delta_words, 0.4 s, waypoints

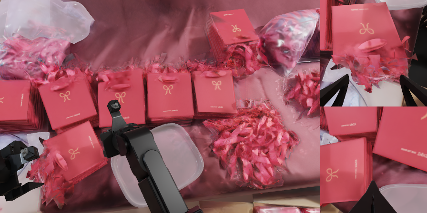R -85 735 236, -46 84 30, 84 31 43, 0. L -272 724 143, 47 86 21, 38 1 -92, 83. Camera 831, 7 90 42, 100 -8 0

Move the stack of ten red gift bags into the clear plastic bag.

R left 9 down 1 away 1 tipnear 1 ccw 1 L down 1 away 3 tipnear 1 cw 1 open 1
